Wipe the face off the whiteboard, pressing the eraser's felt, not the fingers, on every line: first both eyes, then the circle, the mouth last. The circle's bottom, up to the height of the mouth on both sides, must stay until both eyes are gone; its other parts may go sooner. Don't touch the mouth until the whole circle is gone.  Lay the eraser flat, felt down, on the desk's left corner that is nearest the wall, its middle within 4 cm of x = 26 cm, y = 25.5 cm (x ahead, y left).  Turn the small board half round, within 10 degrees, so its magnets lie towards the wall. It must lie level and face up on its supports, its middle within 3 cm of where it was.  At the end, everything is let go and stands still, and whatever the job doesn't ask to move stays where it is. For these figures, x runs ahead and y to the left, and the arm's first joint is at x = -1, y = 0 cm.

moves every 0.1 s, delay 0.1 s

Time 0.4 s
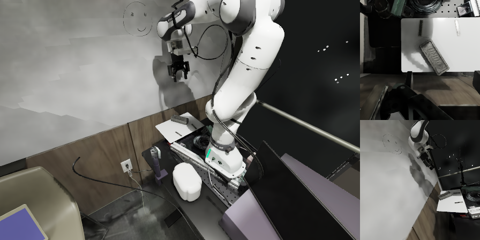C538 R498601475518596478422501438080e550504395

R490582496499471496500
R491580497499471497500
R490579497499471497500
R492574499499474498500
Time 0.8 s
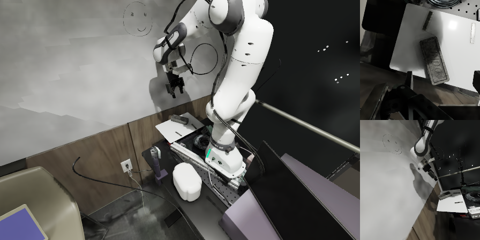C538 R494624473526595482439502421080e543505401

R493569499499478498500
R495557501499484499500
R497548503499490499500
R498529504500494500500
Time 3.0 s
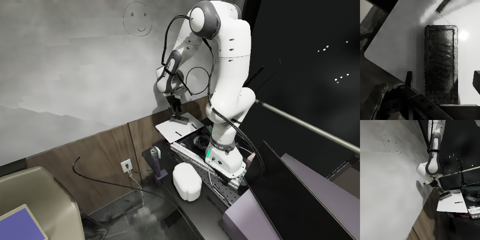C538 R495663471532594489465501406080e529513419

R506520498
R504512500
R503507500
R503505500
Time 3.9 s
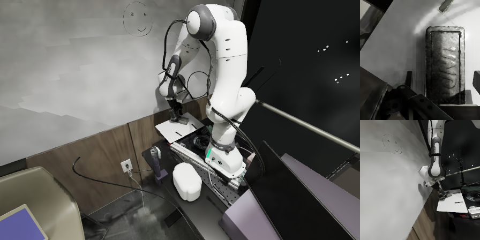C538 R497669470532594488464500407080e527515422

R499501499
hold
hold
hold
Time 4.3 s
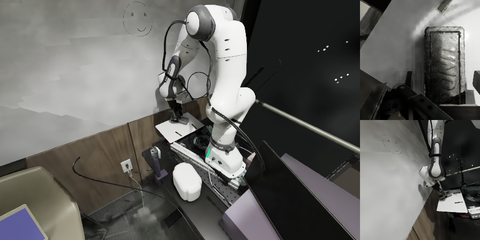C538 R497669470532594488464501407080e527515423

hold
hold
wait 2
R500499500500500500460
R500499500500500500460
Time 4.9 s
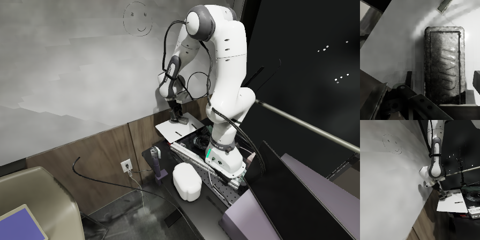C538 R497669470533594488463501407078e527515423

R500499500500500500460
R500499500500500500460
R500499500500500500460
R500499500500500500460
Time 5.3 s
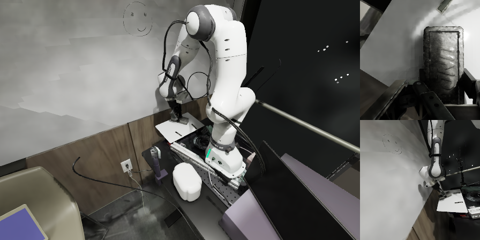C538 R497669470533594488463501407050e527515423

R500499500500500500460
R500499500500500500460
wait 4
R500489500
R499478500
R497454501
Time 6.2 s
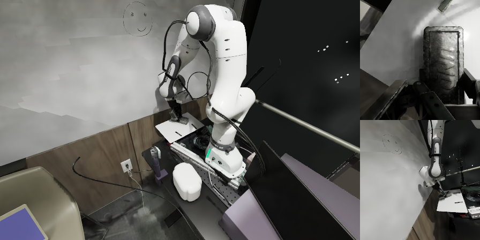C538 R497669470532594488463501407050e527515422

R495434501
R489419497503498500490
R484412491507495502490
R477415481514491503490
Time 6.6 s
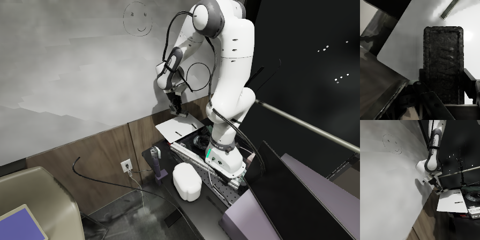C538 R495652473534594492464505407050e533510413

R474421474521488503490
R475429470527487503490
R478435468530486502490
R480438469532486503490
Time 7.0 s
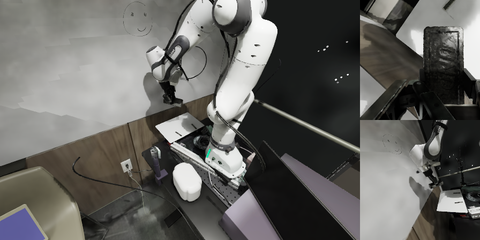C538 R484628470530594517475525406050e545505395

R480439471533486503490
R479439473533486503490
R479439474533486504490
R479440476533486503490
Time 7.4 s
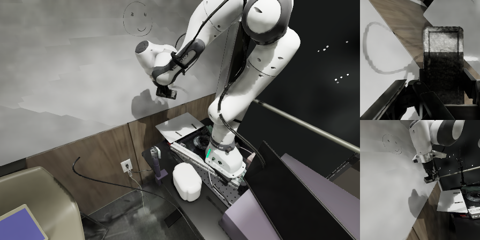C538 R475609462521583551487554417050e557505377

R479440477533486503490
R478440477533487503490
R477439477533487502490
R476439477533487502490
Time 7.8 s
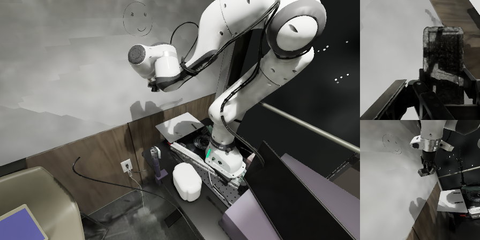C538 R465591455507561579495579439050e566509365

R475440478533487502490
R475440478533487502490
R475441479533487503490
R474441480533487503490
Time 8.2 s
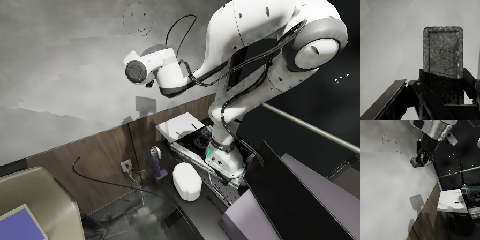C538 R456571448492531595499595469050e571514356

R474441480533487503490
R483460487523492501490
R493479494513496500490
R499493500505500499490
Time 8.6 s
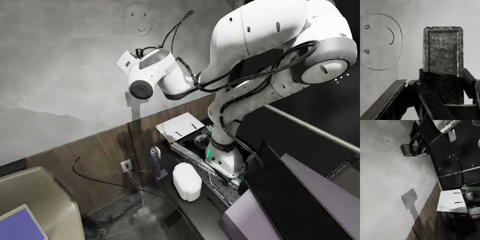C538 R448555441478502598498600498050e573517350

R501500502
R501503503
R500503503
R500503502
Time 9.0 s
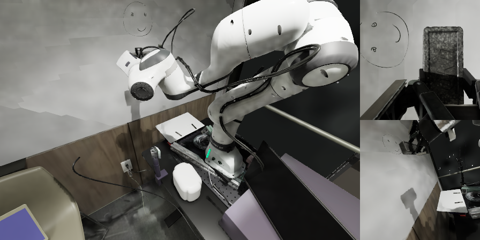C538 R448553441478499598498600501050e573518348

R500502501
hold
hold
hold
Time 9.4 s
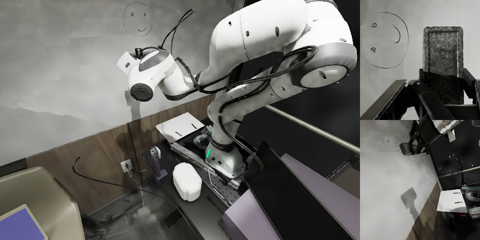C538 R448554442479498598499600501050e572518348

hold
R499482516
R499464531500500501490
R498447546
R496439553
R495437554500499499490
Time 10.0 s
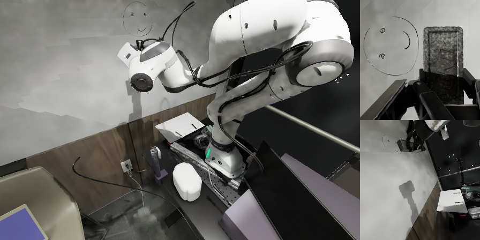C538 R449545450480497598497600503050e571518348

R494437553
R492439552
R491440554499497498490
R488444555499497498490
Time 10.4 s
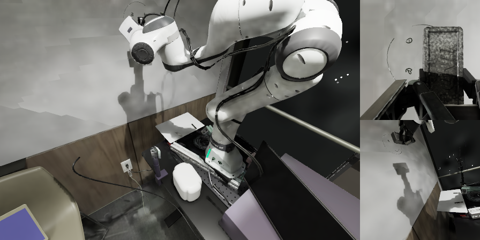C538 R450525465481495598495600505050e568516351

R485448556499497498490
R479463552499498498490
R474476548499498497490
R472489539498497497490
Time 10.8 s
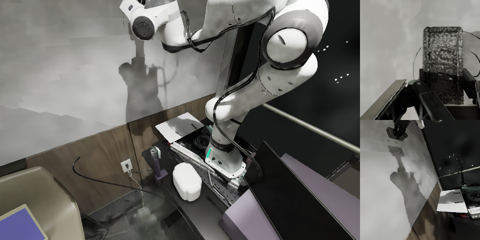C538 R450511478481493598495600506050e564512356

R472496533498497497490
R477499526498497498490
R481499520498497498490
R484499516499498498490
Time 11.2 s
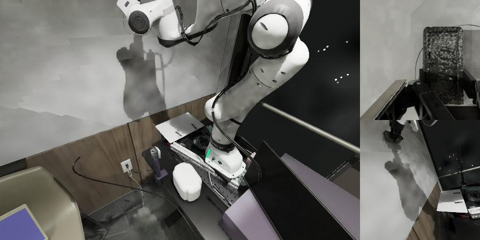C538 R444509487481494598496600505050e558508364

R486498514
R489498511
R491499508
R492499506
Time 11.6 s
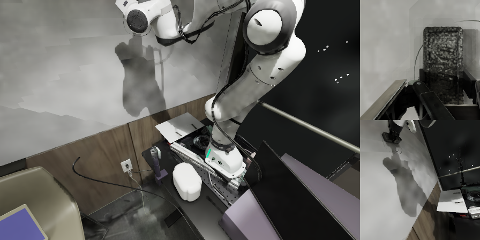C538 R442508490480495598496600505050e556507367

R493499505
R493499505
R493499505
R493499505
R493500505
R493500505
R493500505
R493500505
R493500505
R493500505
R494495504
R495490502
R495484502
R495478502
R496474502
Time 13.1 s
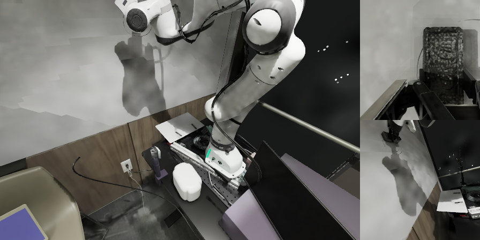C538 R441506490480494598498600506050e556507368

R497474503
R498473503497499501490
R498473502497499501490
R498472502497499501490
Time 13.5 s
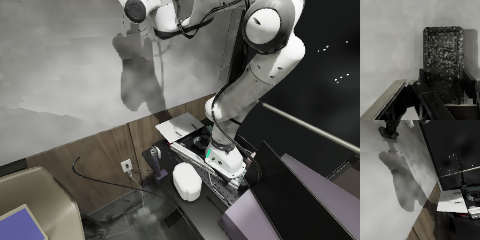C538 R441499490479493598498600507050e556507368

R497472502497499500490
R502478495497499500490
R506484488496499500490
R501491477496499500490
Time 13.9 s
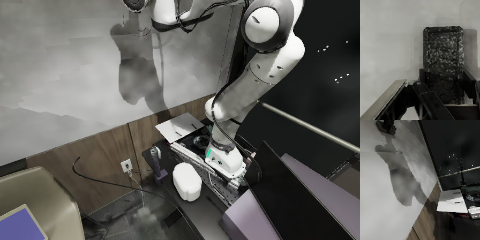C538 R441490490479492598497600507050e556507369

R495497467495499499490
R492499460495500498490
R491500457495501498490
R496501467496502499490
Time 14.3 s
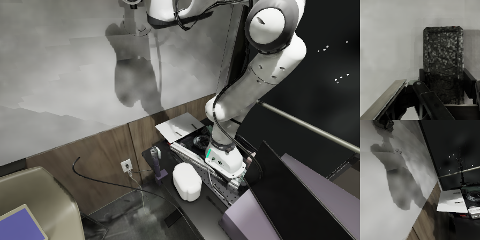C538 R438487482477495597498600504050e557507368

R502502480497502499490
R507504491497502499490
R509504496497502499490
R509504496497502500490
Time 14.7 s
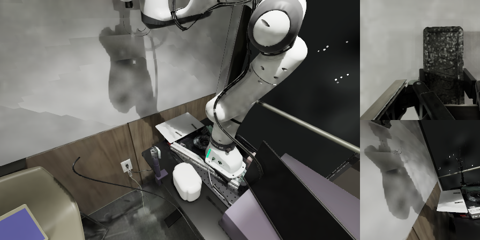C538 R435486477476496597499600504050e557507367

R509504496497502500490
R508503496
R506503496
R505503497
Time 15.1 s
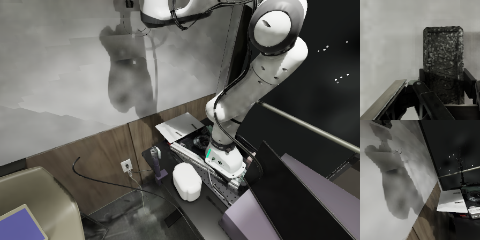C538 R436487476478498598499600501050e558507367

R503504499
R502503500
R501502500
hold
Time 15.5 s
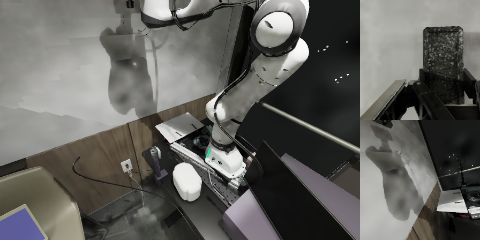C538 R437487476478499598499600501050e559508366

hold
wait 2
R512519509
R525537517
R536553524
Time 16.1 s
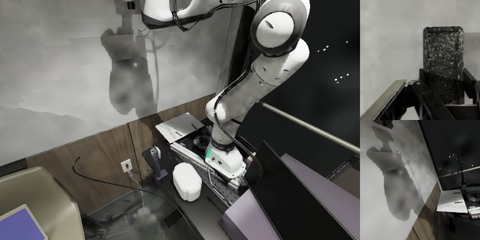C538 R439490477479500598500600500050e559508366

R541560526
R543562525503499502490
R544562524503498502490
R543561523503498502490
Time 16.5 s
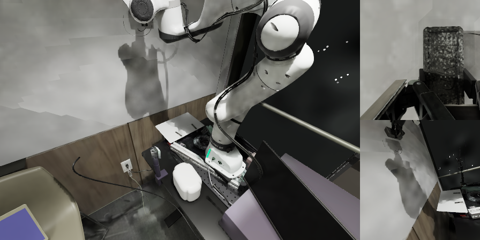C538 R450507486480501598500600500050e563510362

R543561523502498502490
R541560524502498502490
R538558525501498502490
R521545528501497502490
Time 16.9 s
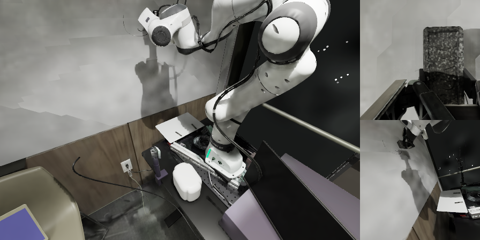C538 R464526494481499598500600501050e565511360

R506531531501497502490
R491516528500497501490
R483508527500497501490
R479501525
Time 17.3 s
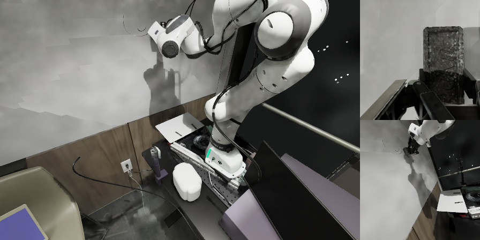C538 R469535500481498598500600502050e564510362

R479497524501497502490
R484496521
R489495517
R496493514
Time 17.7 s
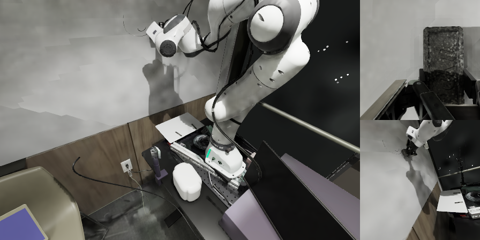C538 R466536505480499598499600501050e561508367

R500491512
R501488510
R501486508
R499483506
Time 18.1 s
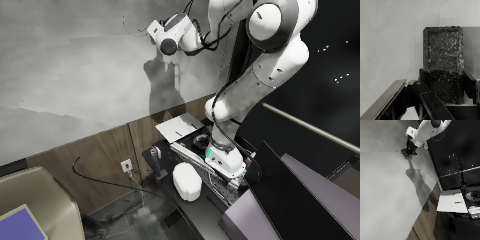C538 R468534507481498598498600502050e561507368

R497479504500497500490
R496477504500497499490
R496476504
R496478504
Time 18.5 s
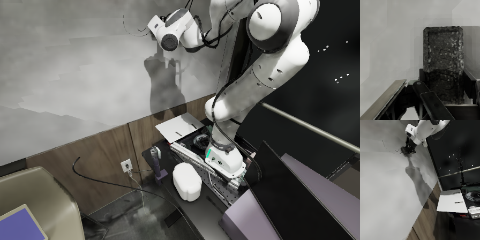C538 R468529508480497598497600503050e562508367

R496479504
R496477504
R496474503
R501476496
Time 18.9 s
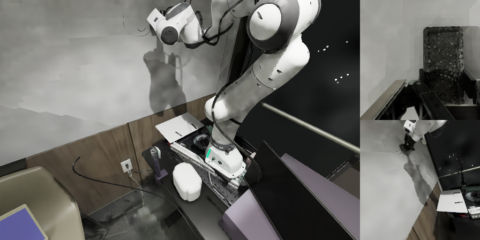C538 R468523509480497598497600503050e562508367

R506480489
R512487479
R518493472
R499514465
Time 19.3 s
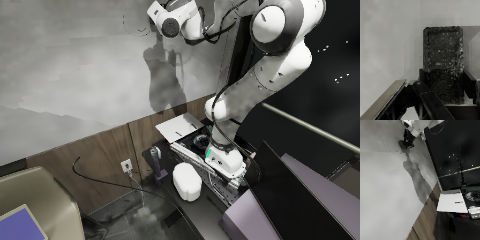C538 R469517506480497598497600502050e564509364

R479532460
R460546457
R449551458
R446551461
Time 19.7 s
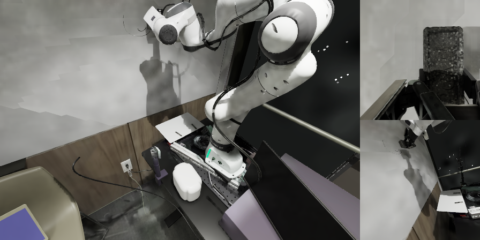C538 R464524494478498598499600502050e566511359

R445550466
R449539486
R453529504
R462516518
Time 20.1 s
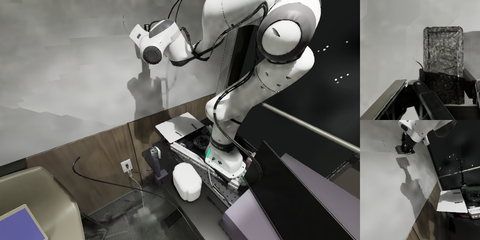C538 R451538483479497598501600503050e561510361

R467507525
R471500526
R473496524501498502490
R476496517502498502490
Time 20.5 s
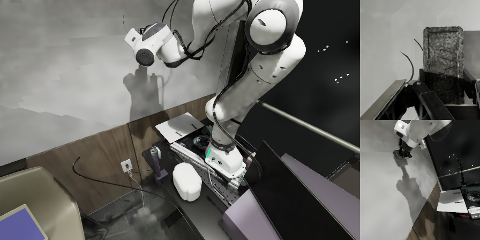C538 R445541488480500598501600501050e556507368

R478496510502498502490
R477497502502498502490
R476496496502498502490
R471496489502498502490
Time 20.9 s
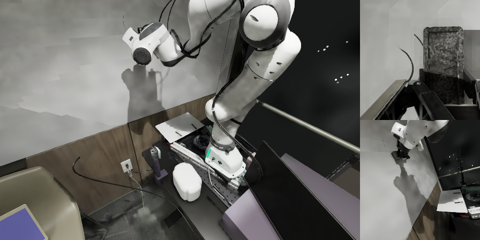C538 R442541490480499598501600501050e553506372

R467497485501498503490
R463498482500498503490
R461498482
R460496484
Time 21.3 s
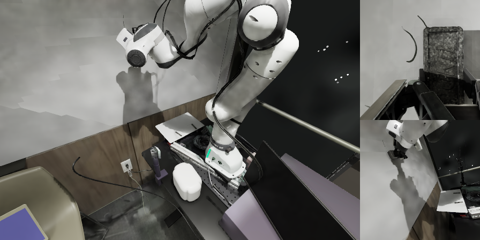C538 R435540485479497598500600503050e551506373

R460494486
R462493489
R464493491
R470491495
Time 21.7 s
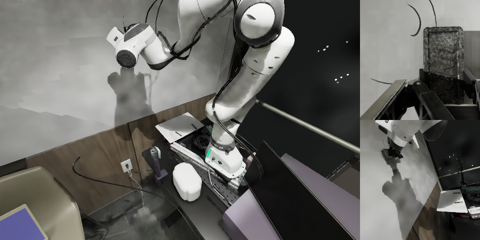C538 R427538479479497598498600503050e548505376

R475489498
R479487500
R482485501
R483483500
